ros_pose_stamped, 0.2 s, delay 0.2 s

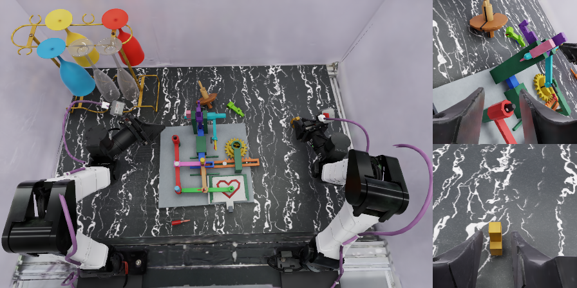R 470 -340 60, 95 27 -14, 27 -96 0, 32. L 425 175 129, 74 -66 -13, -44 -61 66, 40. Camera 73 -3 839, 37 -2 -93, -2 -100 1
right_pose: {position: {x: 0.4702, y: -0.3396, z: 0.0597}, orientation: {x: -0.749, y: -0.101, z: -0.648, w: 0.090}}
right_gripper: {position: 0.0322}
left_pose: {position: {x: 0.4246, y: 0.1750, z: 0.1293}, orientation: {x: 0.751, y: -0.002, z: 0.491, w: 0.441}}
left_gripper: {position: 0.0398}

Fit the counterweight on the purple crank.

right_pose: {position: {x: 0.4798, y: -0.3364, z: 0.0587}, orientation: {x: -0.749, y: -0.103, z: -0.648, w: 0.086}}
right_gripper: {position: 0.0318}
left_pose: {position: {x: 0.4248, y: 0.1751, z: 0.1294}, orientation: {x: 0.751, y: -0.002, z: 0.492, w: 0.440}}
left_gripper: {position: 0.0404}
